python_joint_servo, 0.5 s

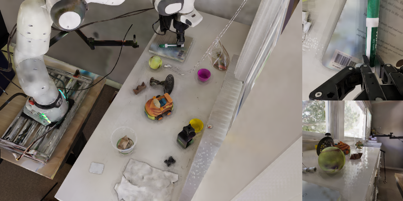R joints 45 23 -3 -95 -1 118 21, 494 442 39, 1 -2 -100, -38 92 -2, 16. Camera 679 -485 1009, -18 50 -85, 94 33 0
arm.servo_j([0.780, 0.396, -0.048, -1.661, -0.017, 2.054, 0.364])
arm.gripper.move(0.016)

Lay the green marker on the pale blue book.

arm.servo_j([0.774, 0.408, -0.040, -1.662, 0.007, 2.075, 0.361])
arm.gripper.move(0.036)
